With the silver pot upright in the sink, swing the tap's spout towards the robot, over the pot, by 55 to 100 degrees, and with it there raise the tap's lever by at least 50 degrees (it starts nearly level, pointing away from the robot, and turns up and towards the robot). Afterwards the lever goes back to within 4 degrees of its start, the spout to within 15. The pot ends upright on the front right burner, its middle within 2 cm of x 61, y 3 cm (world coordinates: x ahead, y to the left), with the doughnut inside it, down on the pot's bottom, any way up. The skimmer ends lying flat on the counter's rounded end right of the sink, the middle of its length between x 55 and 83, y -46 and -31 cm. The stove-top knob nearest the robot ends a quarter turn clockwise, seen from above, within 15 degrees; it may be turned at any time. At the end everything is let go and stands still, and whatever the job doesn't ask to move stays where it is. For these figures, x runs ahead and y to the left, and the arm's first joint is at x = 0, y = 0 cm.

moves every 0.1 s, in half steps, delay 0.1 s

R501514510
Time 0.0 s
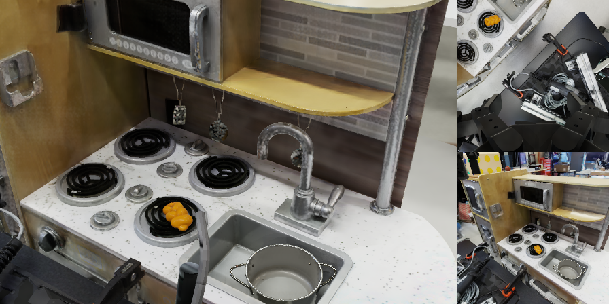C534 R437549387498600500522500403085

R501528522502504498500
R502562551504508498500
R502588569506512497500
R500612585506512497500
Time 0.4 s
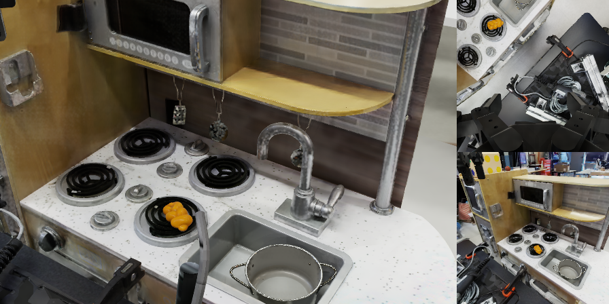C534 R438557395500600503518502402085

R500616587506514497500
R500620591506514497500
R500620591506514497500
R498622586506512497500
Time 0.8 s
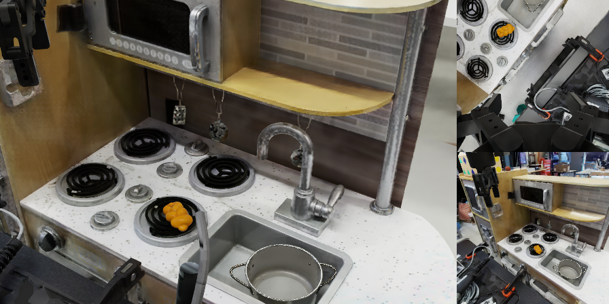C534 R439578411504600507510507401085

R498622584504514498500
R499624580504514498500
R499626578504516498500
R500630570506516497500
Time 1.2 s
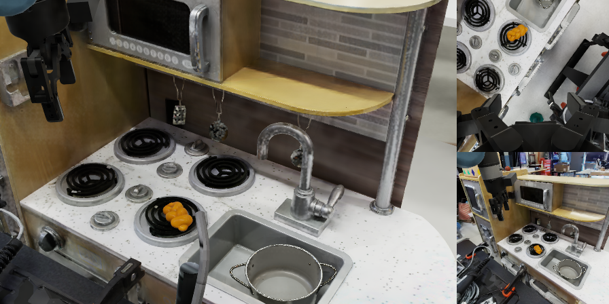C534 R440599427507599511501511401085

R498632566506518499500
R497636558506518499500
R496638554506518501500
R497640548506518501500
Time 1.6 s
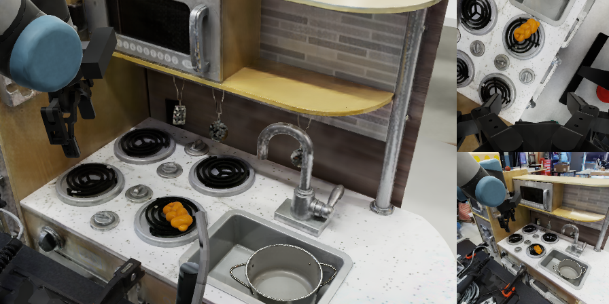C534 R440623438510598515490516402085

R497638544506518501500
R498622538504518500500
R498606532504514500500
R498572522502510500500
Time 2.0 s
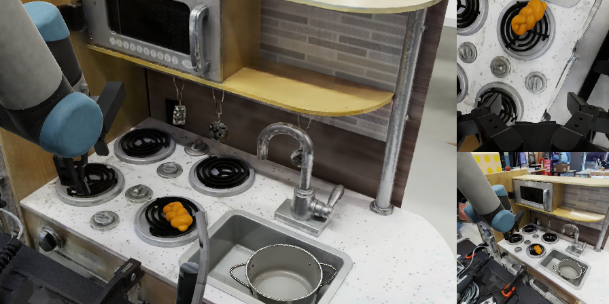C534 R441645446512598517479519404085

R496550514500506500500
R495522506
R496512500
R496504498
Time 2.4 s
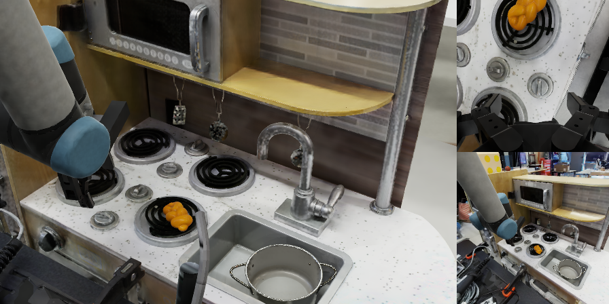C534 R441651448512598517477520405085

R496504498
R498504498
R496504496
R496504496
R498504498
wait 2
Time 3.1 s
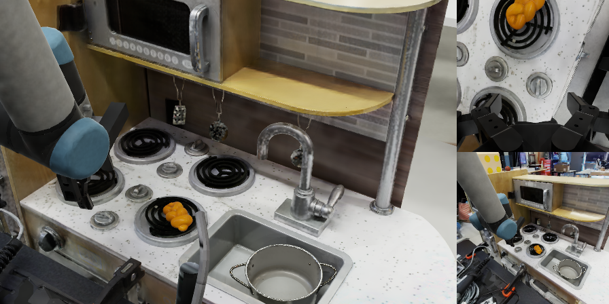C534 R440651448512598517477519405085

hold
hold
R500508500496502504460
R500516502491504509460
R500528504484506514460
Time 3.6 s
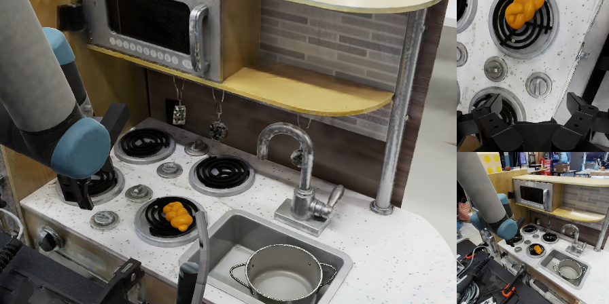C534 R440652448511598515476518405076

R500534504480508516460
R502538504480508514467
R502538504483506512478
R502534504489504507492
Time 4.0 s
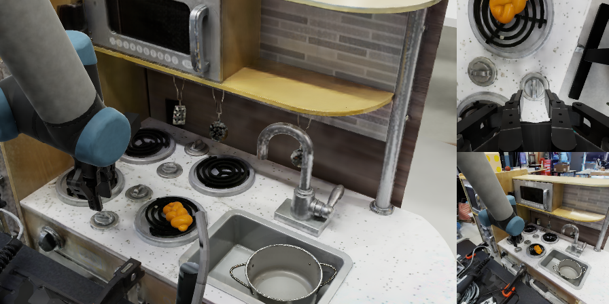C534 R440658448503600503471504404025

R500530502496502504500
R500522500
R500520502
R500512502500506500496
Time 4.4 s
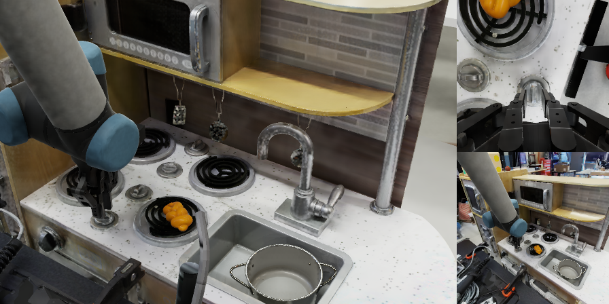C534 R440663449500600500470500405021

R502506502500514500500
R502500502500534500500
R502498502500548500500
R500500500500570500500
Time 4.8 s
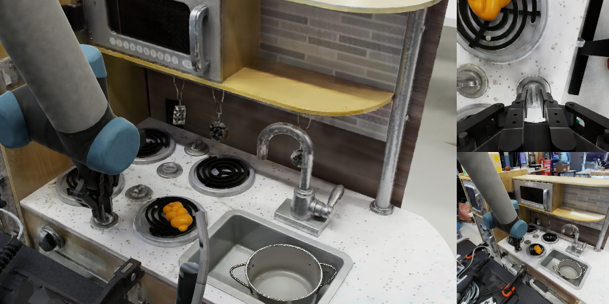C534 R440664449500600500453500412017

R500500500500582500500
R502498502500592500500
R502498502500592500500
R502498500500592500500
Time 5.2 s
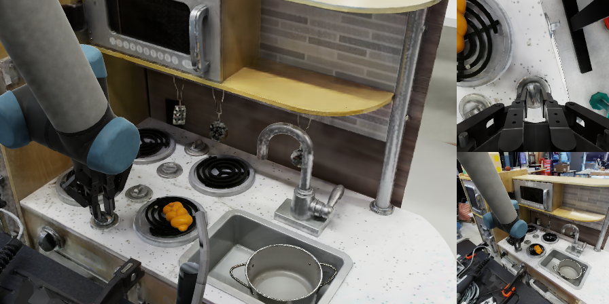C534 R440664449500600500419500442017

R500498500500592500500
R500498500500592500500
R502498502502592500500
R502498502502588500500
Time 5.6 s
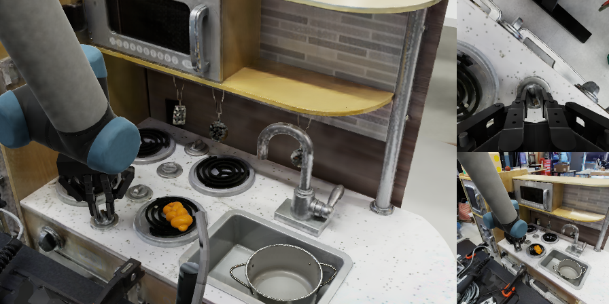C534 R440664449500600499400500496017

R502498502500584500500
R500498500500562500500
R502498500500542500500
R500498500500518500500
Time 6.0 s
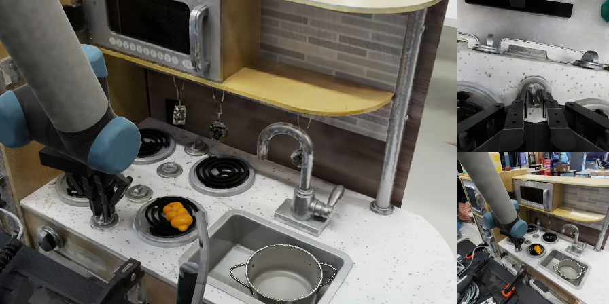C534 R440664449500600500410500544017

R502498502500508500500
hold
R502498502
hold
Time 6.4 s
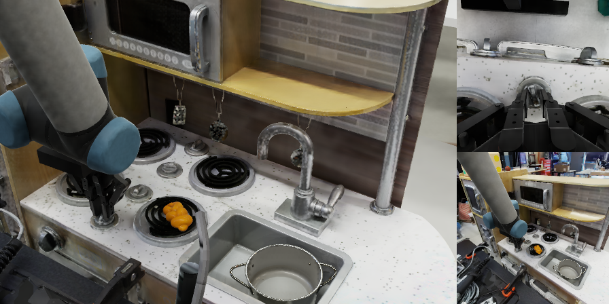C534 R440664449500600499412500547017

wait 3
R502482502500500500528
R502464502500500500528
R518436518509502495527
R532422534517504490515
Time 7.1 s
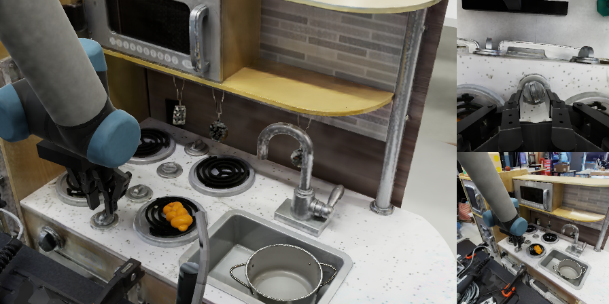C534 R440659450500600500412500547042

R554428556530506481500
R565444570537508478500
R574458577539510476500
R574460577539510478500
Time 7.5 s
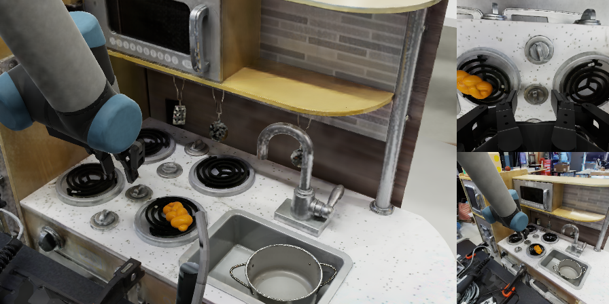C534 R451648462514597521414501551045

R572466573539508476500
R571468568539506476500
R568474560539506474500
R566476556539504474500
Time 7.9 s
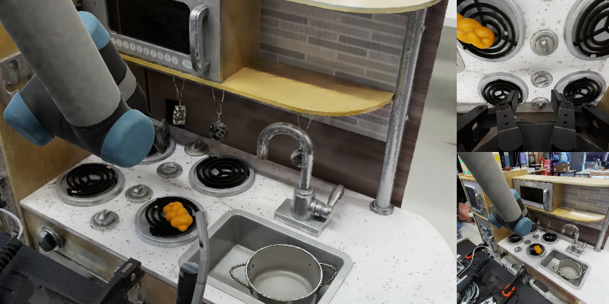C534 R463642473527587541416501555045

R563484549541504474500
R561484547539502474500
R560488543539502474500
R560488541539500474500
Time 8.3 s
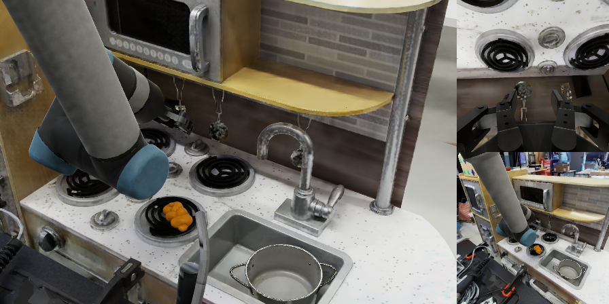C534 R474637483542568560418500557045

R554492536537500476500
R550492534533500478500
R535496524522500484500
R524500515515500490500
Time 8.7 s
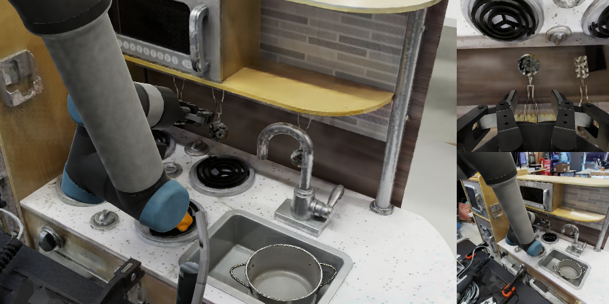C534 R485635490551544574418500557045

R509504505507500495500
R504504500
R500504498
R500504498
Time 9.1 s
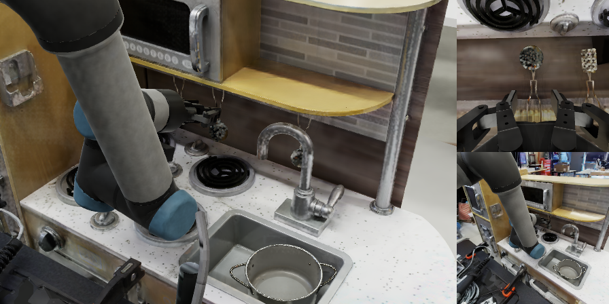C534 R486635491552540575418500557045

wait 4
R505506507
R510510515
R517516526
R519520530
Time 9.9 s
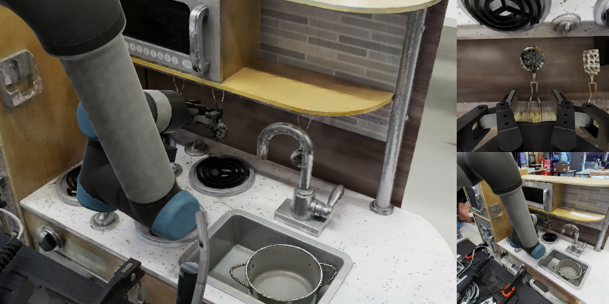C534 R488636493552540575418500557045

R520522533
R520522533
R515518528
R511514523
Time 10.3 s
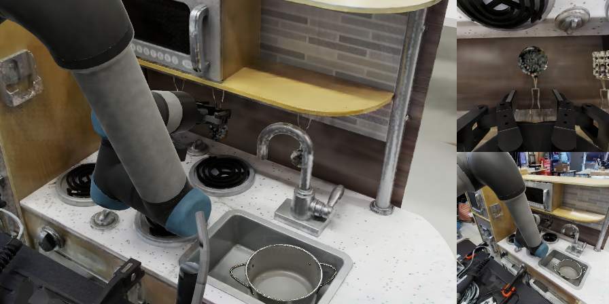C534 R492640499552540575418501557045

R505510513500500502460
R501506506500500502460
R496504502500500502460
R498502502500500502471
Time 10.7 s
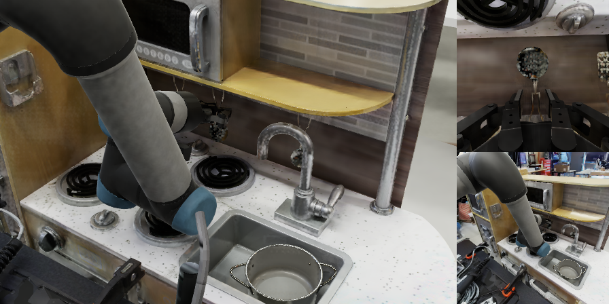C534 R493640500552540575418500557021

R498502502500500500486
R498502502500500500488
R498502500498500500488
R498502500498500502488
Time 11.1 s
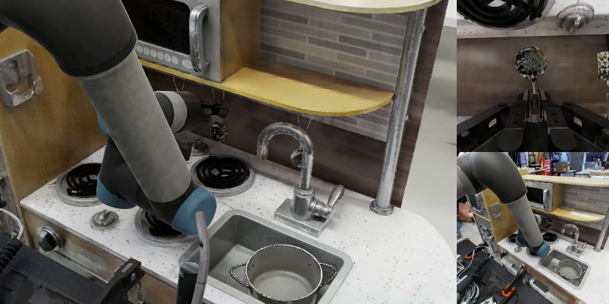C534 R493640500552540575418500557012

hold
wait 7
R498498502
R498492502
R498484500
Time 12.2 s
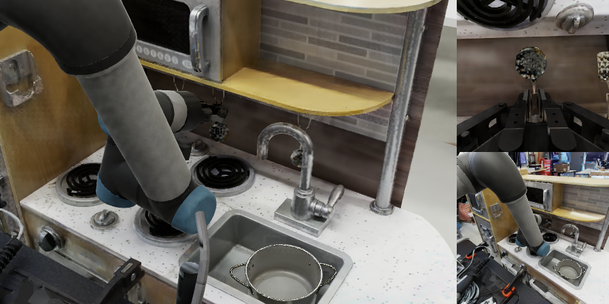C534 R493640500552541575418500557012

R498476500
R500476502
R500478502
R496484496
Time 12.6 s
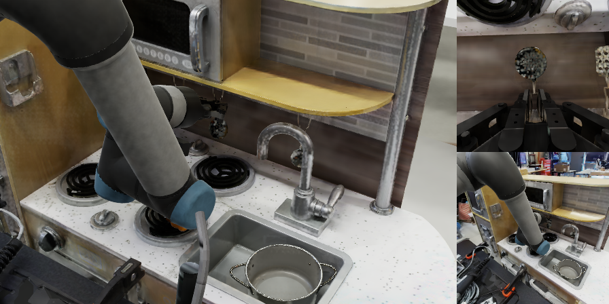C534 R493638500552542575418500557012

R493486491
R488490485
R486490480
R478490467
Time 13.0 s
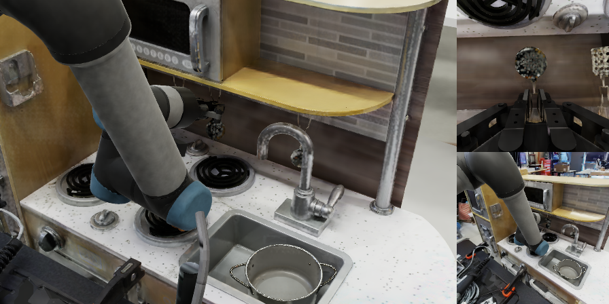C534 R491638498552542575418500557012

R473490459
R474490461
R483490472
R493490487
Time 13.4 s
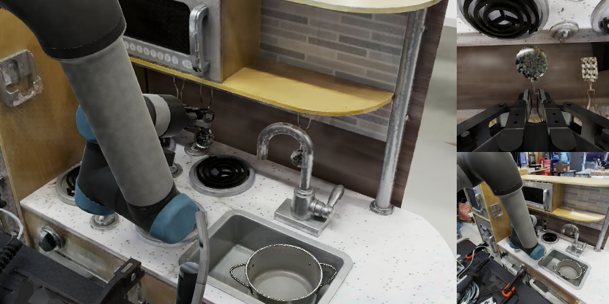C534 R485638491552542575418500557012

R500488496
R504488500
R504488500
R504490500
R504490500
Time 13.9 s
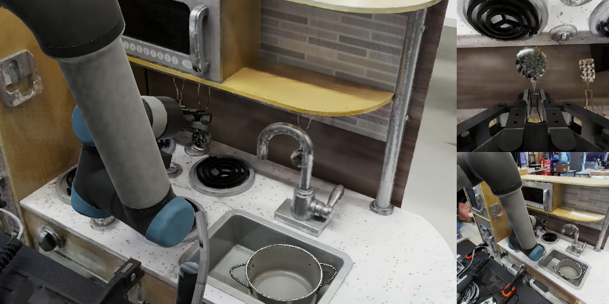C534 R485638490552542575418500557012

R502492500
R502494500
hold
hold
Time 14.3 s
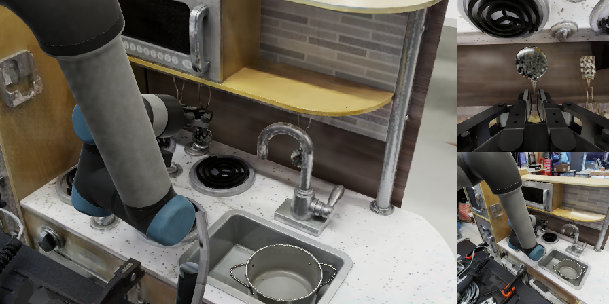C534 R486637490552541575418500557012

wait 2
R493500489496500504490
R489502477489500507490
R480506447476500517490
R474508427465500524490
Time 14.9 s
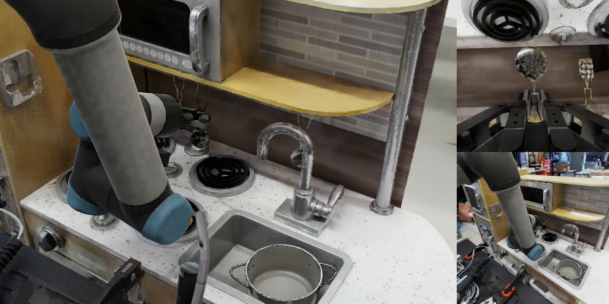C534 R484637487550546573418500557012

R481510403458504531490
R494510397456506533490
R508510392458510533490
R512510391458510533490
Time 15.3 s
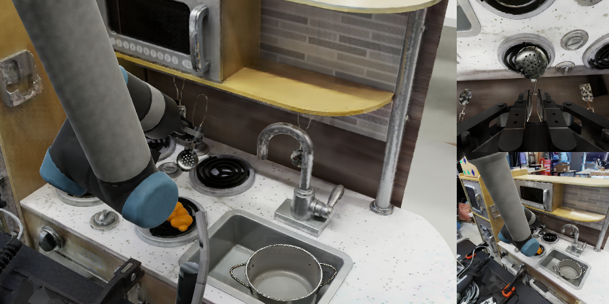C534 R482639468539575554420499560012

R519510389460512532490
R519512387458512533490
R533512391462512532490
R542514394462512532490
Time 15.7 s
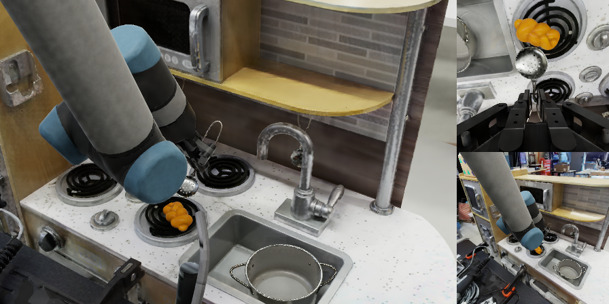C534 R485641448525592530425499566012

R564516399468514531490
R573516404468516531490
R593518410475518529490
R600518417477520528490
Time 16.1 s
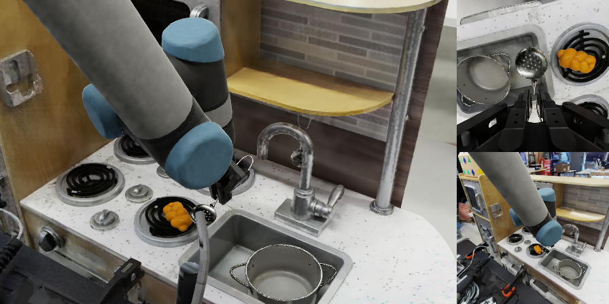C534 R498643431508599510431498573012

R604524419479520526490
R602526421477520526490
R604528421479518526490
R605528423479518526490
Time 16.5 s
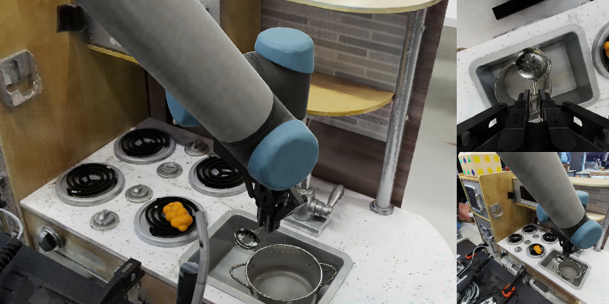C534 R517647417492600497441498581012

R612532432481518526490
R618536439481518524490
R624544456485516522490
R627548464488514519490
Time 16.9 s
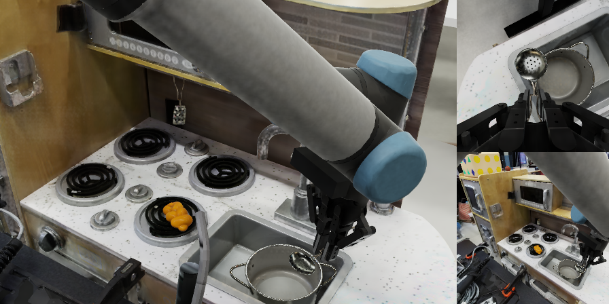C534 R536651407479597489450499586012

R617548479490512515490
R605548484492510513490
R565552491495506509490
R535558494497504506490
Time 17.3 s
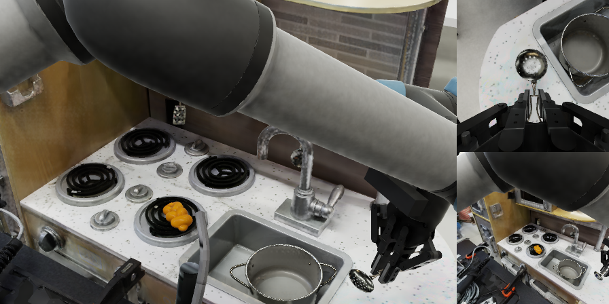C534 R559658403469594485456500590012

R504552496
R500544496
R496528498498500502520
R496518498498500502520
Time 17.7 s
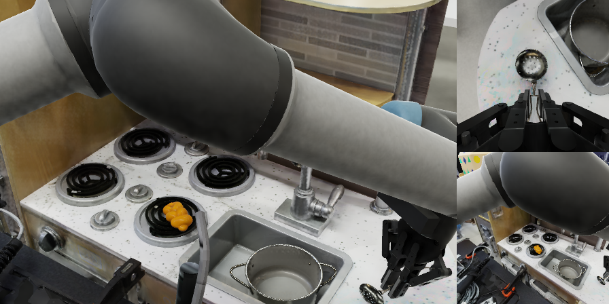C534 R560665403468594485457500590012

R496510498498500502520
R496510500500500502511
R496510500
R494512499
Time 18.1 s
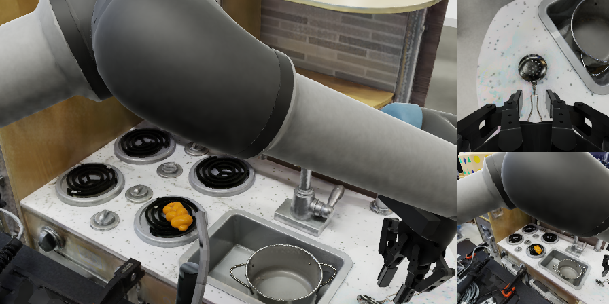C534 R560665403468594485457500590031

R496508498
R498504500
hold
hold
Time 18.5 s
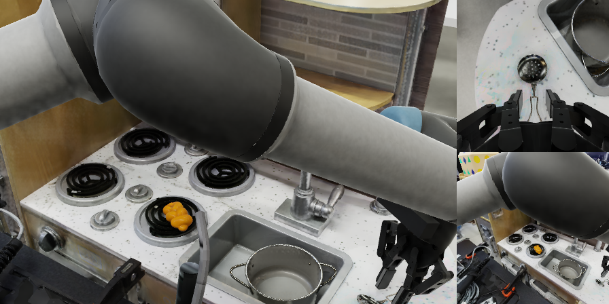C534 R559666402467593484457500590031

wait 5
R498486500502500496500
R496472500503500492500
R480440502508500483500
R469416507513498473500
R438416517518496466500
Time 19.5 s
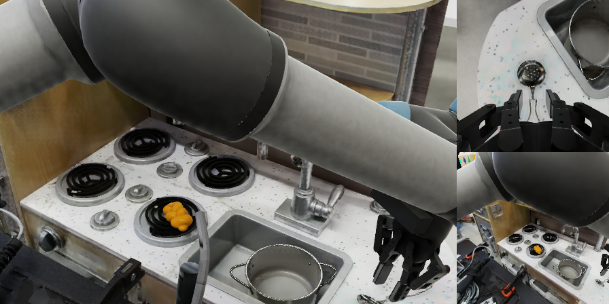C534 R556659402475596488457500590031

R420430527520494462500
R404444533520494462500
R404444533521492460500
R403446537521492460500
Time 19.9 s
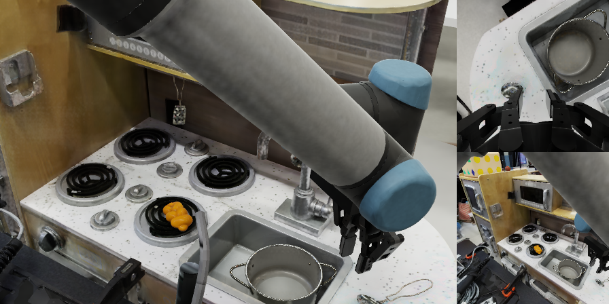C534 R542650406495600498454499589031

R403448539521492460500
R406452550520494462500
R409456558520496462500
R413460571522498462500
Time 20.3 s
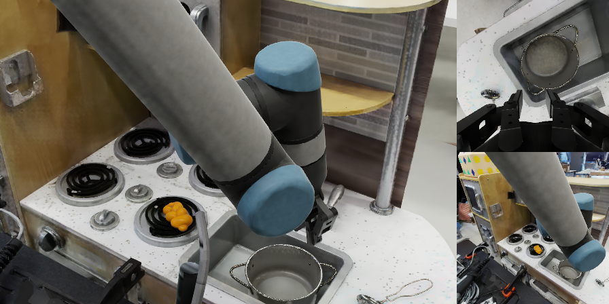C534 R522642415522597513450500586031

R417464577522498462500
R422468584522500464500
R426472586520500464500
R442478588520502466500
